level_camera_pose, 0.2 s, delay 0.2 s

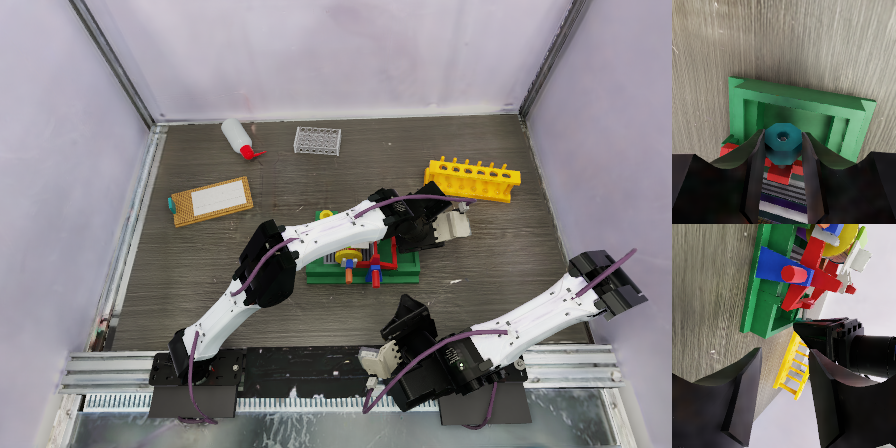R 118 827 269, -43 51 74, -26 -86 44, 40. L 153 866 449, 42 87 26, 10 24 -96, 30. Camera 950, -3 87 50, 100 3 0
R530707317457551574474414544040 L538717362542587526510524404030

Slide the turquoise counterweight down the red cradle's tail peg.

L539713362550582526510524404016
